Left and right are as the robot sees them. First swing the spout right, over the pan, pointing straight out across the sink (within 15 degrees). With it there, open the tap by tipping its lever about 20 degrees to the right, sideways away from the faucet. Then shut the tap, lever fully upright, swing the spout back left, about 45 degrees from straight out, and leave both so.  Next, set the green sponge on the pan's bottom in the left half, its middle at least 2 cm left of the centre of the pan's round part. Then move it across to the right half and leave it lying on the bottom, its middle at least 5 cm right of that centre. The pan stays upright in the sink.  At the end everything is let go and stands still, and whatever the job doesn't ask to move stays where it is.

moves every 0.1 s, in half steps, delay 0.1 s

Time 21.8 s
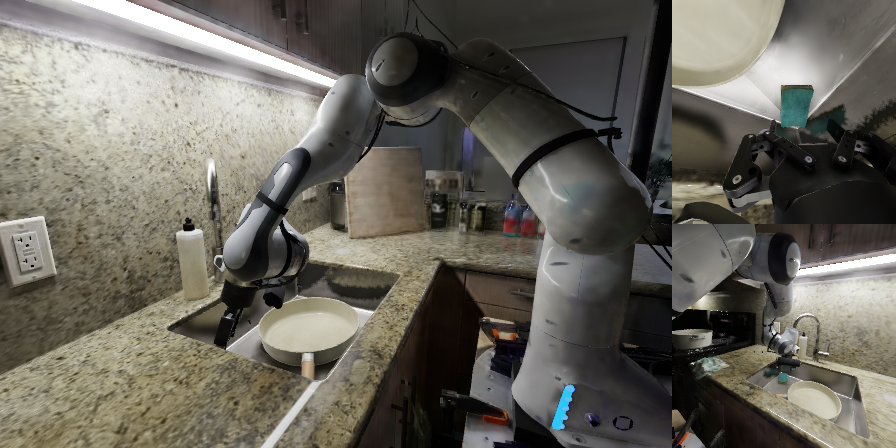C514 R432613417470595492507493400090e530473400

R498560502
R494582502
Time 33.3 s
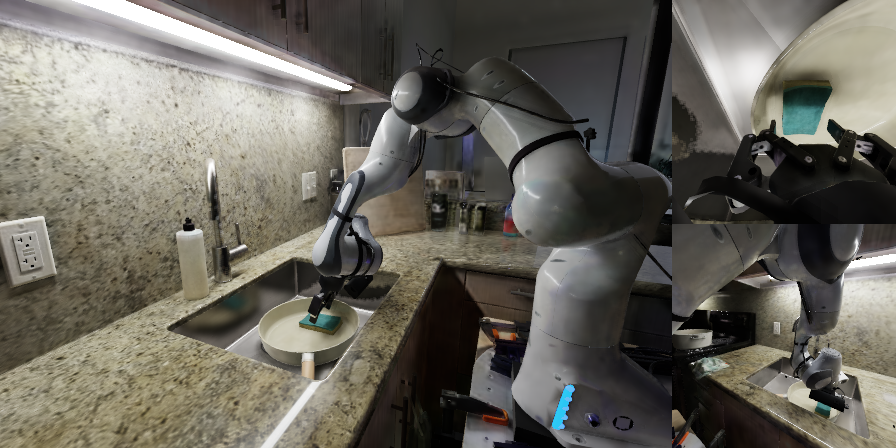C514 R483624477471594515458501409090e551476424

R526342442494504496500
R532366442494504496500
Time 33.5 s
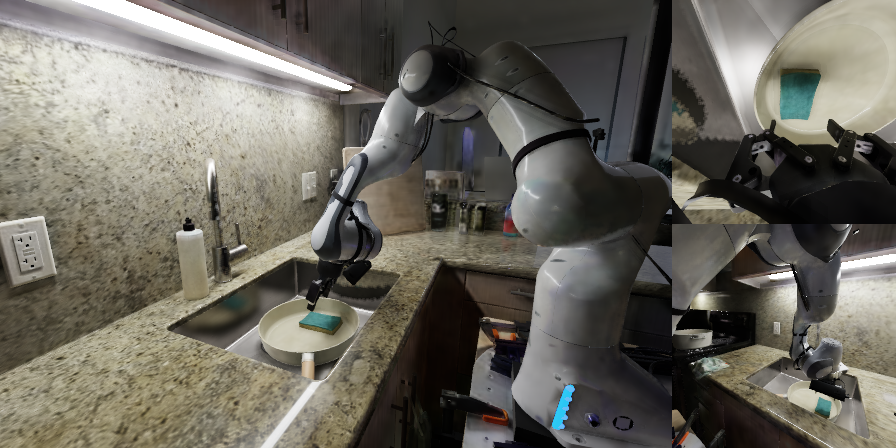C514 R482613476470594515459502409089e554468419

R532412452494504496500
R529452464494506496500
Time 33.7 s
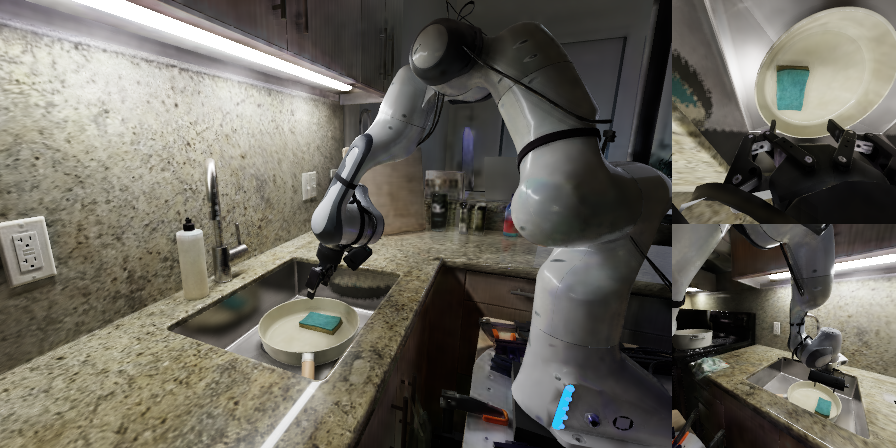C514 R483603473470594515460502409089e556460413

R524478474494506498500
R520490479494506498500
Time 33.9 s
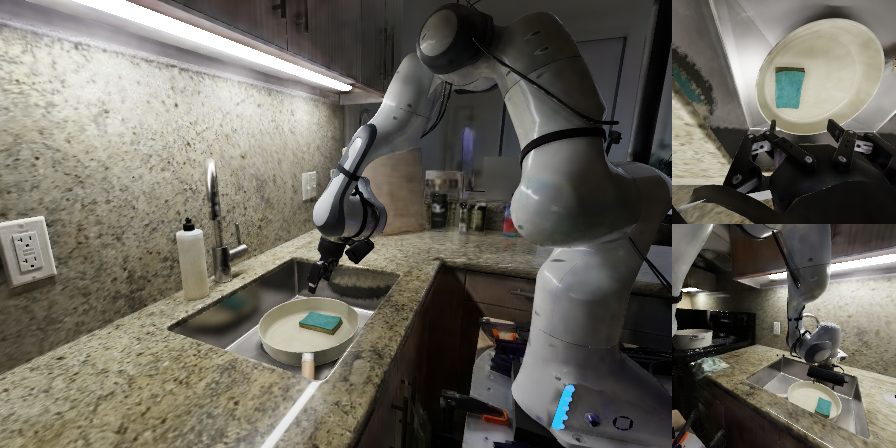C514 R484600472471595515460502408089e558457411

R515492483496506498500
R511490487496506498500
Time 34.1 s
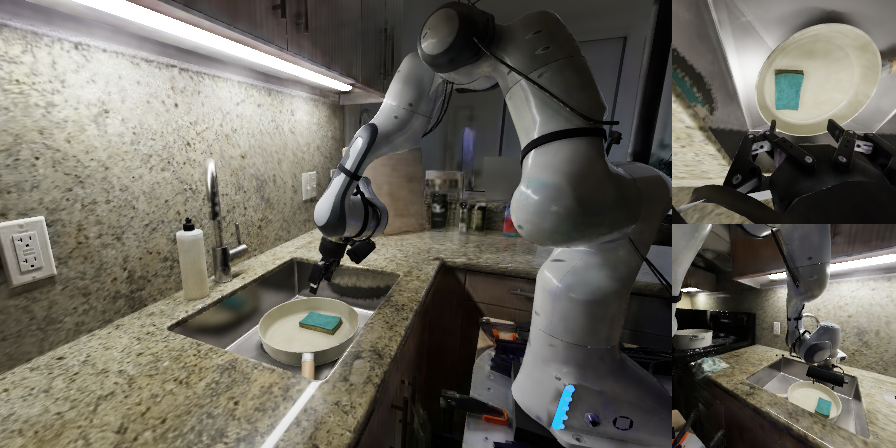C514 R485600471471595514460502409089e558457410

R507488488496506500500
R505488490
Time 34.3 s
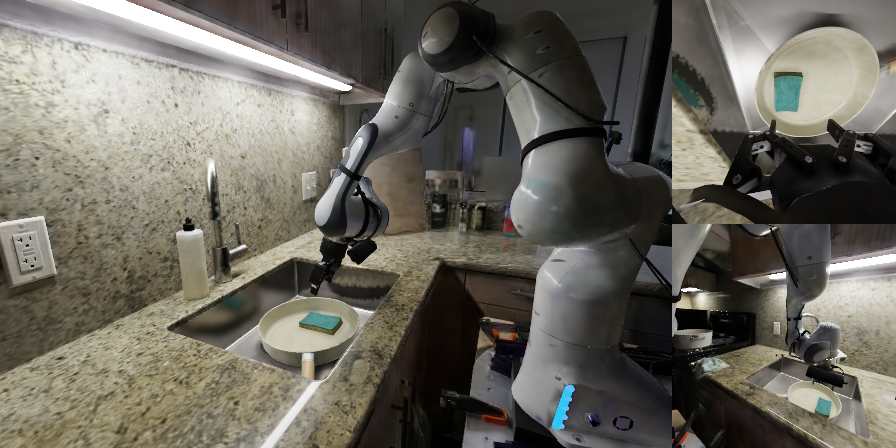C514 R486600470472595514458501409089e558457410

R502490494
R500496496
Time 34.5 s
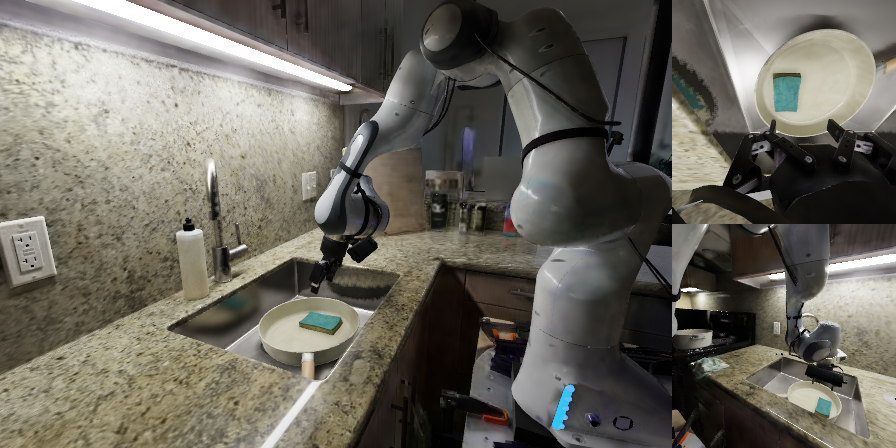C514 R486599470472595513457500410089e559456409

hold
hold
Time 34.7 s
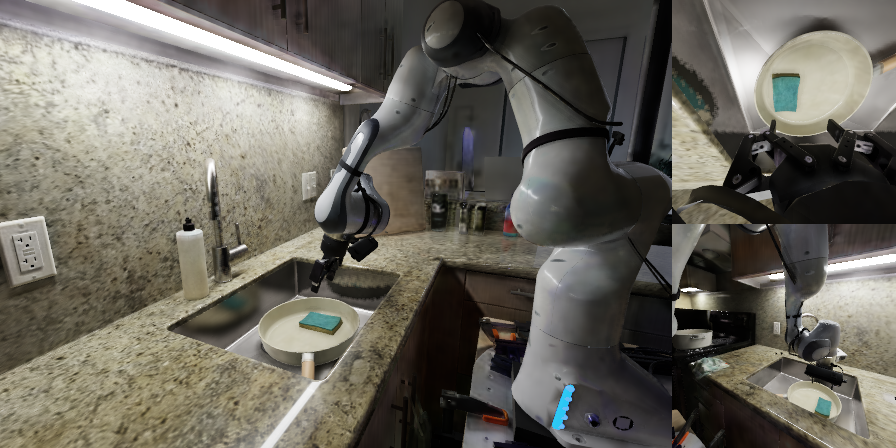C514 R486598469472595513457500410089e559455408

R498504502
R498504502
R498504502
R498504502
R498504502
R498504502
R498504502
R498504502
R498502502
R498502504
R498500504
R498500504
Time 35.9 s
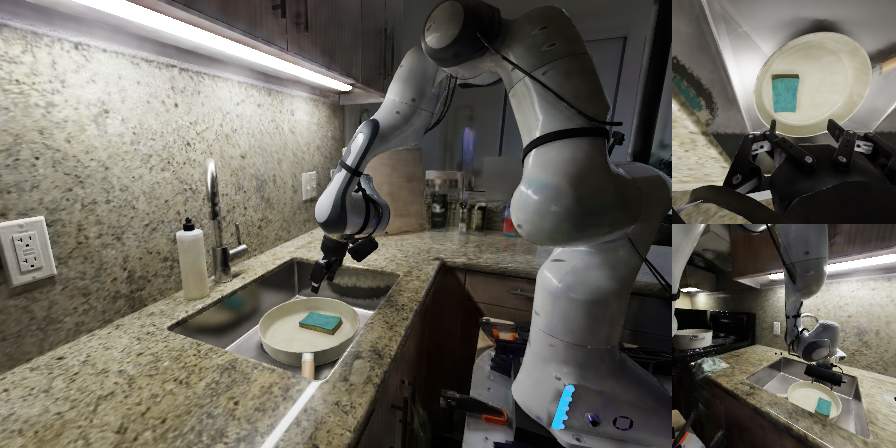C514 R486599469472595513457500410089e559455408

R498500504
R498500504
R498500504
R498500504
R498500504
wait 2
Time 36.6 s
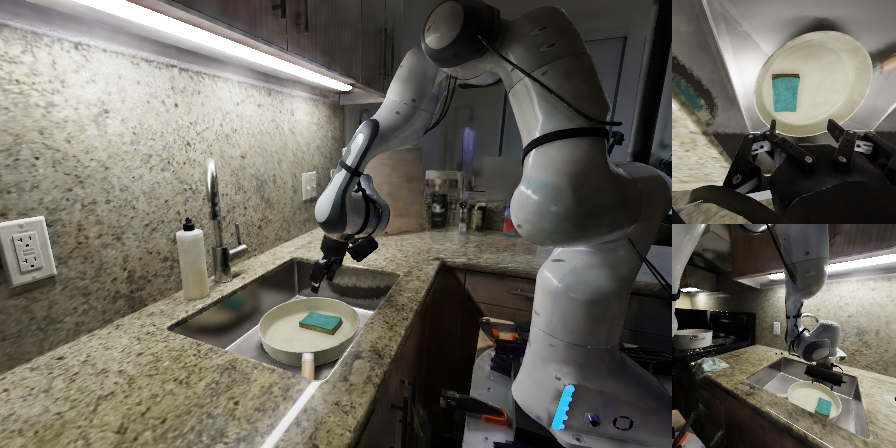C514 R486599469472595513457500410089e559455409

hold
hold
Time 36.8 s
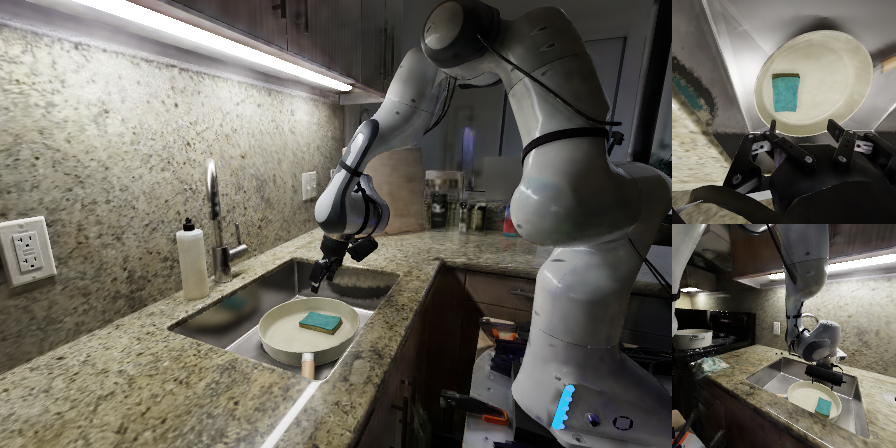C514 R486599469472595513457500410089e559455409

hold
hold
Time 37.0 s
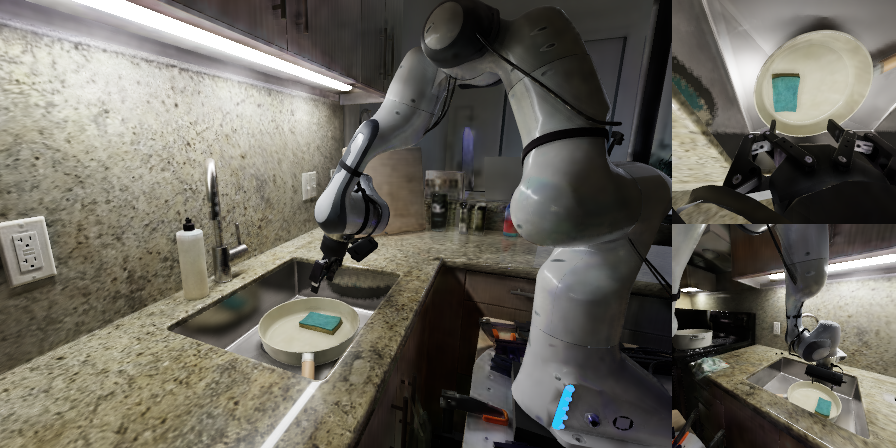C514 R486599469472595513457500410089e559455409

done
